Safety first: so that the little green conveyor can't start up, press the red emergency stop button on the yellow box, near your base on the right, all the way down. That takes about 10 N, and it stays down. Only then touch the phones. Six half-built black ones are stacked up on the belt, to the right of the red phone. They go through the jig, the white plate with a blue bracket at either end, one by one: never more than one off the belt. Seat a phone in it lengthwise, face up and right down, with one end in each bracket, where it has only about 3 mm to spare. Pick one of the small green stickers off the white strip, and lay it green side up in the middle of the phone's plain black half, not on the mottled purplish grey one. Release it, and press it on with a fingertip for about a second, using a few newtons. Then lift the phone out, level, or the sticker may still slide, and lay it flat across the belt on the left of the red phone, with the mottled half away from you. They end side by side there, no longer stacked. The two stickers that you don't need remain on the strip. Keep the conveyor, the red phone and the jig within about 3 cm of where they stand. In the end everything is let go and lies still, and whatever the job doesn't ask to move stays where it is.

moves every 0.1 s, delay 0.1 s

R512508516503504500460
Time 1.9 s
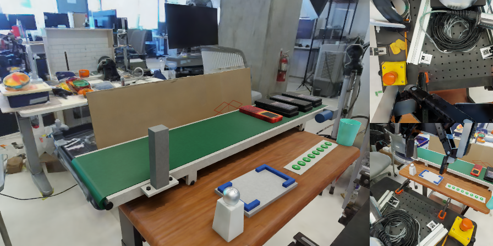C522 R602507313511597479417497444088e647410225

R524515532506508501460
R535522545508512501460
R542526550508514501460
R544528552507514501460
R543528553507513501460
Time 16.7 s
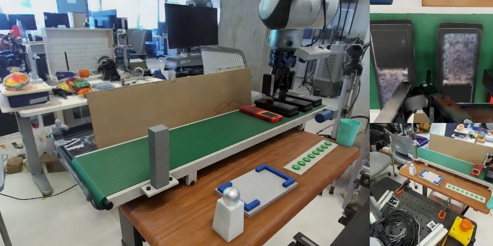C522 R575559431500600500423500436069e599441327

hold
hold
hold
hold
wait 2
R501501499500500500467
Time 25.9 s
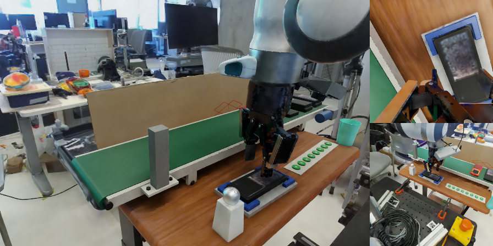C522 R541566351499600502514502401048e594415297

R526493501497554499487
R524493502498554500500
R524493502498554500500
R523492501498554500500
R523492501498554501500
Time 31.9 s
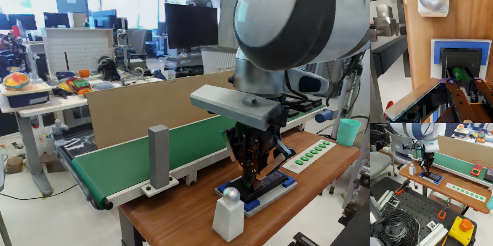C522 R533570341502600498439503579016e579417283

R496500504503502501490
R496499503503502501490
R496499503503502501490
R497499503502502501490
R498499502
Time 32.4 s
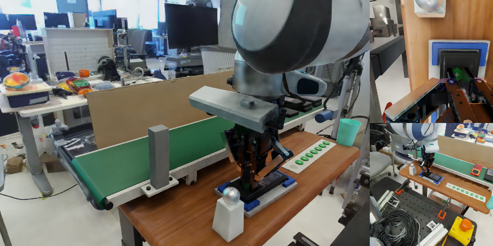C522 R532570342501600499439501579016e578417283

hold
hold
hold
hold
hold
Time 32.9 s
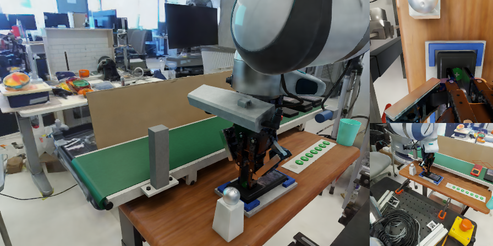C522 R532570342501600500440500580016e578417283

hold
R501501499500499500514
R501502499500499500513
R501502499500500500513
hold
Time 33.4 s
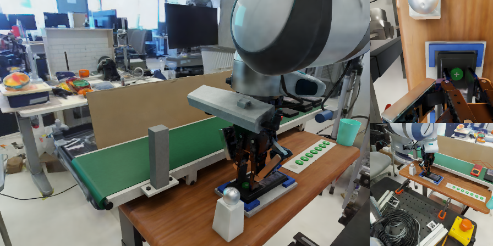C522 R532570342501600500440500580029e578417283

R502494499
R503488499
R502487499
R501486500
R502488500500499500471
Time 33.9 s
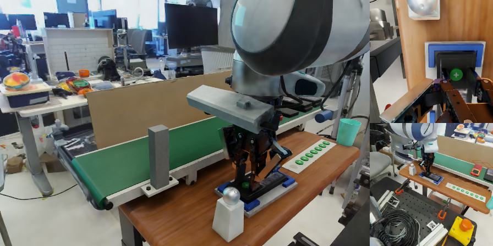C522 R531569342500600501441500580029e578417283

R503490499500499499471
R504495499500500499474
R504499498499500499485
R504499498499500499495
R504501498
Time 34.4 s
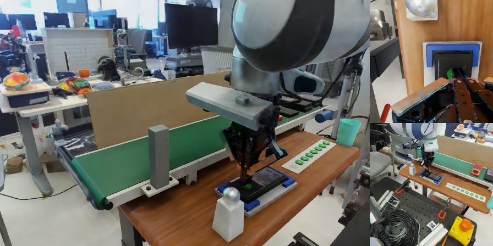C522 R531569343500600501440499580001e579417283

R504503498
R504505498
R504506498
R503504498
R503503498
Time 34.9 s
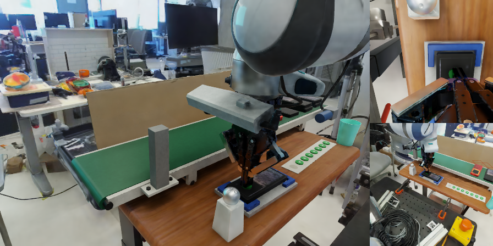C522 R532570342501600501441500580001e578417283

R503503498
R503503498
R503503498
R503503498
R503503498
R503503498
R503503498
R503503498
R503503498
R503503498
R503503498
R502503499
R501503499
R501503499
R501503499
R501503499
R501503499
R500496499
R500489500
R507489504
R514490509
R521492514500498500540
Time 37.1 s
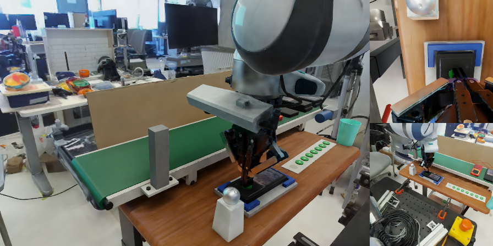C522 R532570343501600501441500581001e579417283

R526495517500498500540
R522495514500498500540
R515495508500499500540
R508495503500499500540
R504494500500498500540
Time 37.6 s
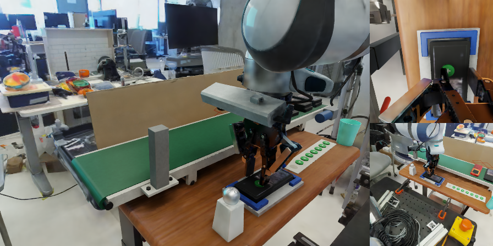C522 R538570347501600500441501581042e580417285

R502493500500498500535
R500492501501498501526
R499496502501499501516
R499501502501499501507
R499504501
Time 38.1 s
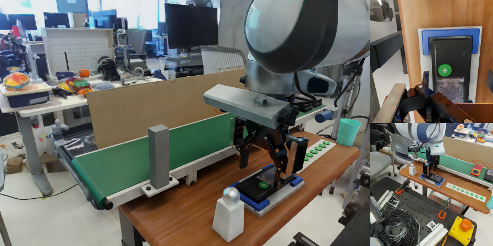C522 R539570347501600500440501580077e580417286

R499507501
R498508501
R497509501
R496508501
R496506501
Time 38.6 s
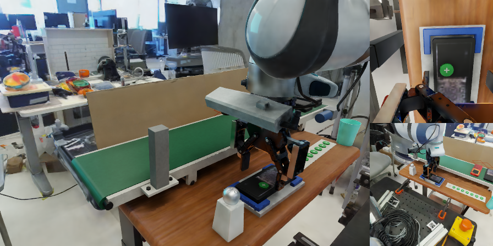C522 R539572347501600501440500580076e579417286

R496504502
R496503502
R496502502
R496502502
R496502502
R497502502
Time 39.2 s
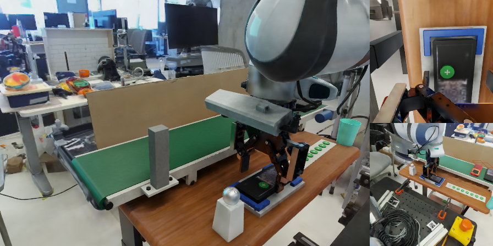C522 R539572346501600501440500580076e579418286

R497502502
R497501502
R498500502
R498500502
hold
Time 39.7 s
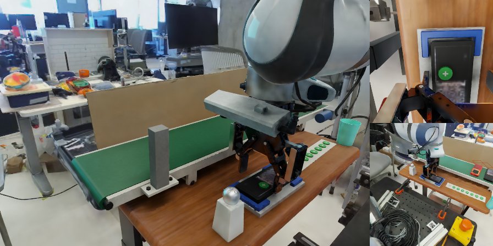C522 R538573347501600501440500580076e579418287

hold
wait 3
R500494499
R500488499
R506488500
R512489499499499500500
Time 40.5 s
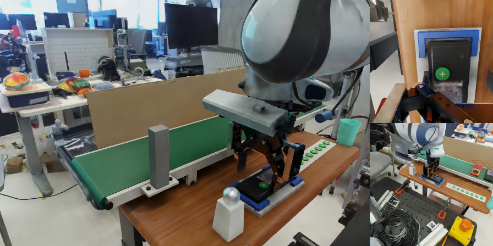C522 R538573348500600501440499580076e579418287

R516490499499498499500
R519491497
R517491495
R513494493
R510497493
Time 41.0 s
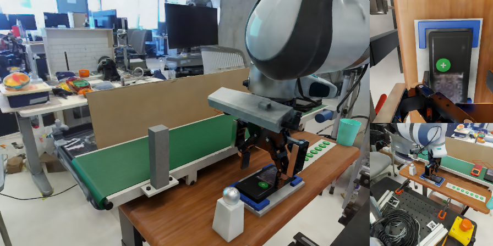C522 R541572349500600501439499580076e579418287

R508499493
R508500493
R507502494
R506501494
R505501494
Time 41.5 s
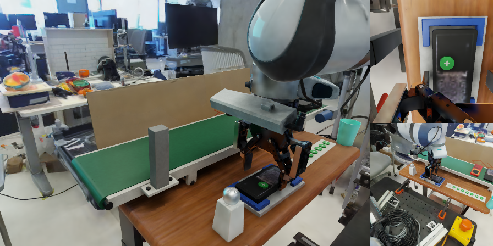C522 R542573349501600501439500579076e580418288

R505500495
R504500495
R504500495
R504500495
R504499496
R503498497
R501497499
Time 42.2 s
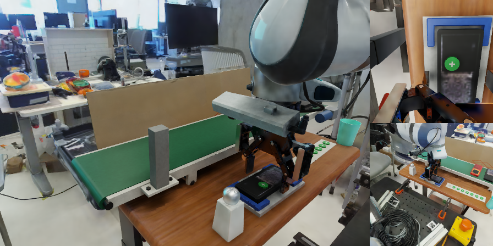C522 R543574348502600500439501579076e580418288

R500497499
R499497499
R500497499
R500497499
R500498500
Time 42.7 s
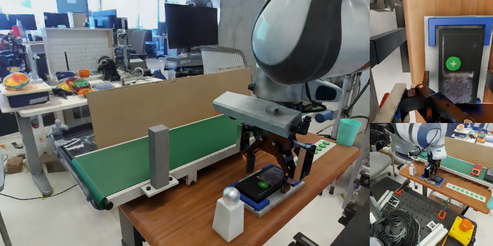C522 R543573347501600500439500579076e580418287

hold
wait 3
R500492500
R500483500
R501476500
R502472499
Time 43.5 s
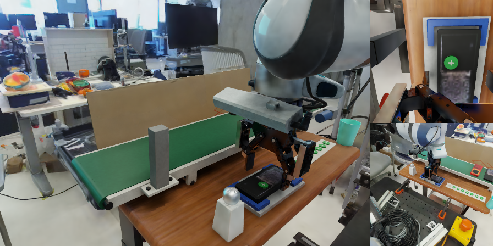C522 R542570348500600501438499579076e582416286

R497475488499497499460
R490480477499495498460
R491491477499496498460
R496500483499498498467
R501508492499501497477
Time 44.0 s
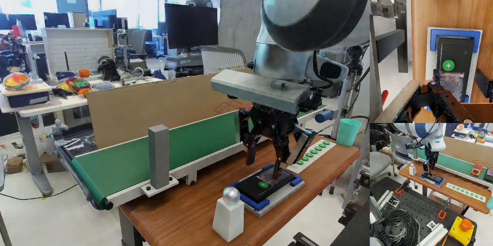C522 R539564343498600501433498574043e586412283

R503512498500502497486
R502515500500502498500
R500519501
R499519502
R499518503
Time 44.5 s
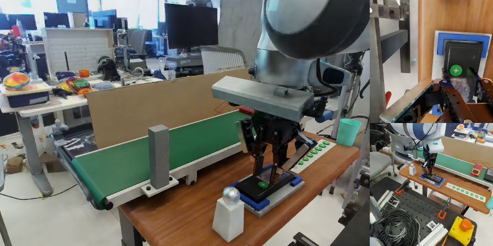C522 R540567342500600500433500574030e585413283

R498513503
R497510504
R496507504
R496506505
R496506505
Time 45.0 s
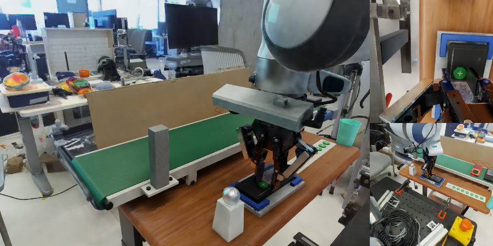C522 R540569342500600500434500575030e583414284

R496506505
R496506504
R496505504
R497503503
R498502502
hold
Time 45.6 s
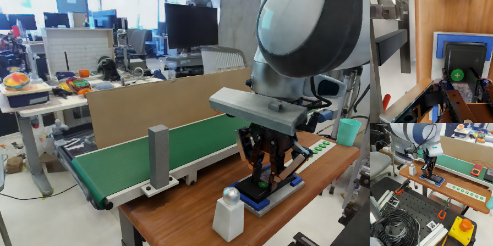C522 R539570343500600501434500575030e582415285

hold
hold
hold
R501500499500500500476
R501501499500500500476
R501501499500500499479
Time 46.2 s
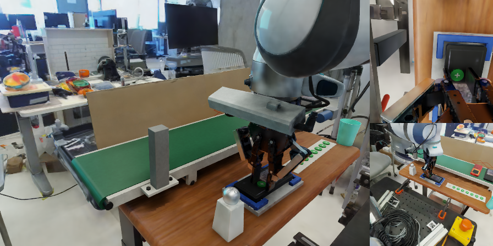C522 R539570343500600501434500575017e581416285

R501501499500500499489
R501501499500500499490
R501501499500500499490
R501495499
R501489499
R498489499500503499490
R495488499499507499490
R492489499499507500490
